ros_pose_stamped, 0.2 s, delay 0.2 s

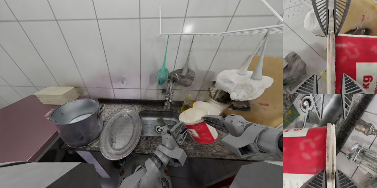R 190 -337 406, 81 12 -57, 44 51 74, 14. L 189 -232 338, 65 -74 14, -43 -52 -74, 39. Base. Camera -111 26 774, 84 0 -54, 0 -100 -1
right_pose: {position: {x: 0.1901, y: -0.3370, z: 0.4057}, orientation: {x: 0.411, y: 0.785, z: 0.272, w: 0.376}}
right_gripper: {position: 0.0138}
left_pose: {position: {x: 0.1893, y: -0.2323, z: 0.3381}, orientation: {x: 0.435, y: -0.490, z: 0.756, w: 0.004}}
left_gripper: {position: 0.0390}
base: {forward: 0.0000, left: 0.0000, turn_left: 0.000}

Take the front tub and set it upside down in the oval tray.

right_pose: {position: {x: 0.1916, y: -0.3382, z: 0.4078}, orientation: {x: 0.410, y: 0.784, z: 0.271, w: 0.378}}
right_gripper: {position: 0.0000}
left_pose: {position: {x: 0.1927, y: -0.2402, z: 0.3390}, orientation: {x: 0.433, y: -0.492, z: 0.755, w: 0.004}}
left_gripper: {position: 0.0383}
